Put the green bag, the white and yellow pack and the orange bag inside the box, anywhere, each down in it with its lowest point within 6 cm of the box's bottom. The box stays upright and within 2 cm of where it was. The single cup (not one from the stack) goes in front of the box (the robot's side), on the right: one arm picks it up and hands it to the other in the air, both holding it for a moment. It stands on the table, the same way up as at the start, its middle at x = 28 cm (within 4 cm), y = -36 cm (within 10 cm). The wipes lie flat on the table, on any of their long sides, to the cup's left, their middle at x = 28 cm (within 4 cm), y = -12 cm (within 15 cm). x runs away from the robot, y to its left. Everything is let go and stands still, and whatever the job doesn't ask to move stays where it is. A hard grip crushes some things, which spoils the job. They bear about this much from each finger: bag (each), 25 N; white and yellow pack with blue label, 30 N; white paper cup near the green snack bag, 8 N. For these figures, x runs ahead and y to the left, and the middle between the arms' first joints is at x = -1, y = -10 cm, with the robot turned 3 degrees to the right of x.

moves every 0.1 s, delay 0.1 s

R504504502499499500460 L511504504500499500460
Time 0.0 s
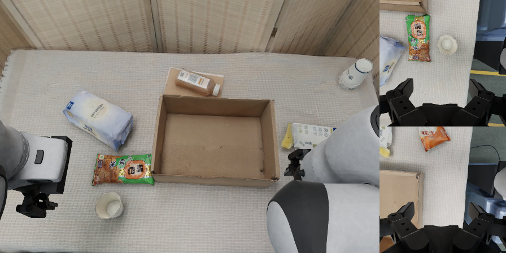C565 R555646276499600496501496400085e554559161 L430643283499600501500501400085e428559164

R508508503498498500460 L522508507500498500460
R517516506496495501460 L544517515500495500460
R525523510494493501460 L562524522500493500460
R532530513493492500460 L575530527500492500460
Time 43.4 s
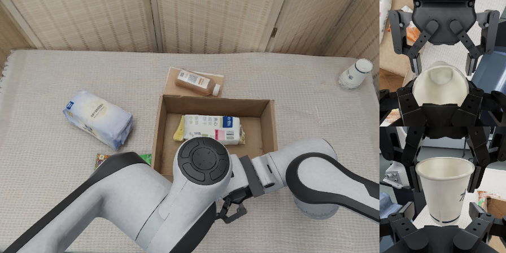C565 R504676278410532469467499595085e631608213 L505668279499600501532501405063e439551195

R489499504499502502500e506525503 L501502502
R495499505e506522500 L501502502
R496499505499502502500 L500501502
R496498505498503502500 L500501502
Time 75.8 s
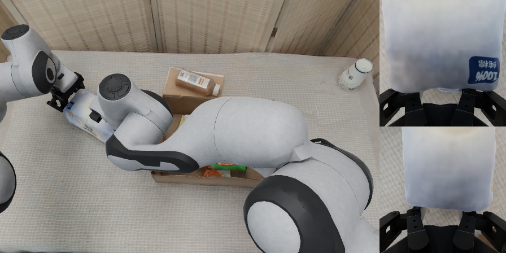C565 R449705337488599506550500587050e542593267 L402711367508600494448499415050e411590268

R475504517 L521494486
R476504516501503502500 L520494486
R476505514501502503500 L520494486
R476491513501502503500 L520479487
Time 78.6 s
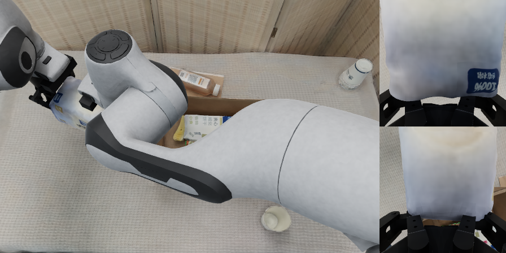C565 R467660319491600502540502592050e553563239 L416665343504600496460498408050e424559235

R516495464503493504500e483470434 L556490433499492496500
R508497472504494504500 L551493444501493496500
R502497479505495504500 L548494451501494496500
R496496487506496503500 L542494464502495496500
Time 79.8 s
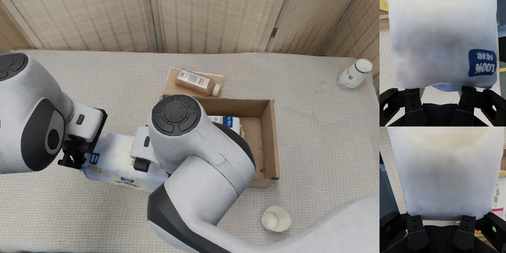C565 R498666290497600499519501598050e577556214 L441664302506600494480495402050e434551198

R511495447503492512500e586536477 L565511423503491497500
R508507450503492512500e574536479 L561521428504491497500
R500523459503494512500 L553537441504493497500
R493536468503496511500 L547549453504495497500
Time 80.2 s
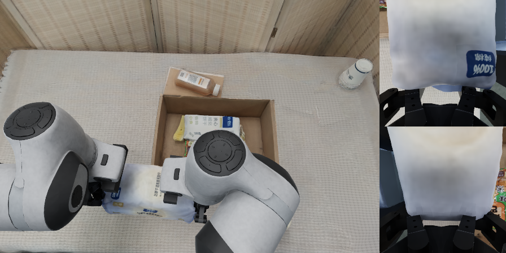C565 R509670278496600498511503599050e593561208 L451668285505600494488494401050e437553183

R483546481504497511500 L537558470504496497500
R477552490504499510500 L530562482503497496500
R474553499504499508500e459486543 L526561493502498496500
R473552505504500506500e441483552 L525560499501499496500
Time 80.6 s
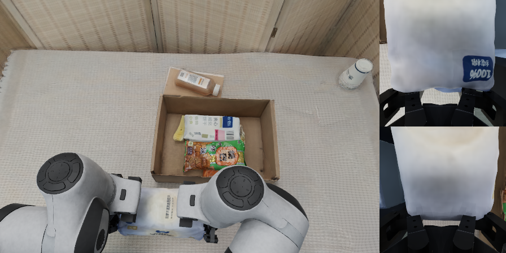C565 R512686270491600497508504600050e595562209 L456685275505600497492497400050e438553184

R474548508504500504500 L525557503501500496500
R474544510505500503500 L525554505500500496500
R474531511506500503500 L526542505500501496500
R474520512506499503500 L526531506500501497500
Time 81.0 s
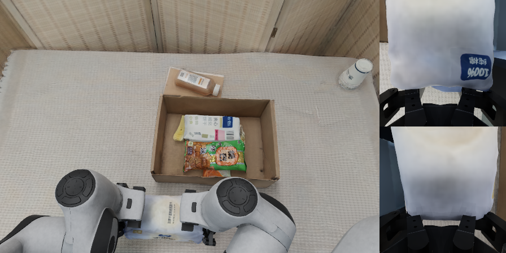C565 R512704268489599496509505600050e580559221 L455702273505600497493497400050e438551203

R473506513505500504500 L525516508501501497500
R474499510503500504500e487502513 L525505510502501497500
R475495507502501505500 L524499511502502497500
R474494505501502506500 L522497510502502498500
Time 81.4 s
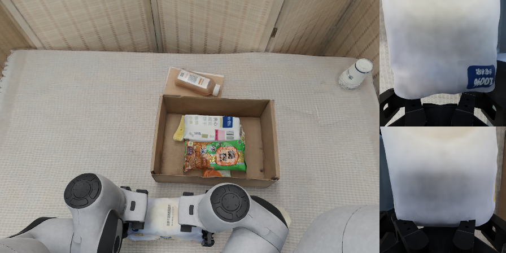C565 R512709270492600500506501600050e567557226 L457709273506600495494496400050e438552215

R473493504501502507500 L521496508503502498500
R473493504501502507500 L520496508502502498500
R472493504501501507500 L520496507502502498500
R472493504501501507500 L520496507502502498500
R488495501501501507535 L506497506502502498535
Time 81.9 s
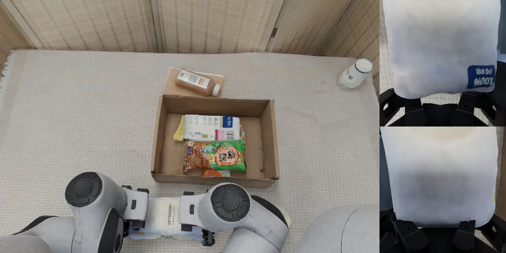C565 R513709271492600500507501600050e567557225 L457709273507600495494496400050e437552216

R504497499501501507535 L493498506502502498535
R512495498501501507531 L484496506502502498531
R517494498500500506522 L477495506502501499522
R511491500500500505513 L478493504502501499513
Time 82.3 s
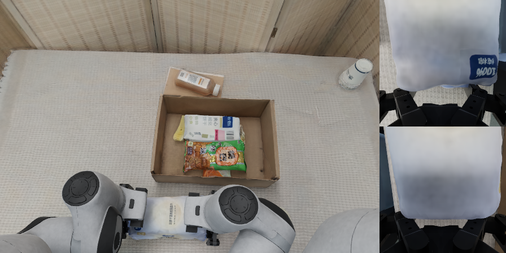C565 R518709269491600500508500600081e570556223 L455709274508600496493496400082e437552216

R501489502500500505500 L483490503
R494477503500499505500e553511481 L489478501
R491466503500499504500e569516471 L493466499
R490455506500501504500 L494455500
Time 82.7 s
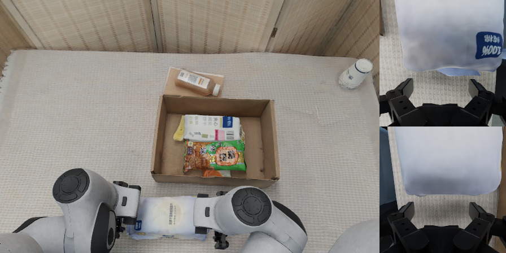C565 R520707269491600500507501600085e576557219 L453707275508600496493497400085e436552213

R489448510501503504500 L493448503502501501500
R492434515502505503500 L491435506503500503500
R496422518502507501500 L489426507503500505500
R515420518502508500500e581548445 L485426507504499505500
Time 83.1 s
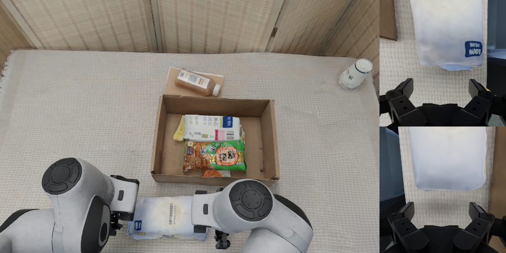C565 R521693270495600499507501600085e593562206 L453691277508600496491496400085e437551194

R533423516501510501500e575553440 L482429506504499505500
R551434513500510502500 L478442503503498505500
R562444509500510503500 L476453501502498504500
R568454507500508503500 L476463500501498504500
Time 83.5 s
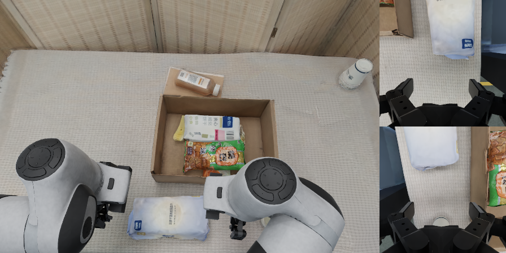C565 R535675275500600500515500599085e607571190 L450673280504600499491499400085e438554177

R571460505500506503500e534552439 L477470499500499503500
R571464506501505503500e526548447 L478474499500499503500
R570467507502505502500 L479475500500499503500e511508483
R559472508503504501500 L481479499
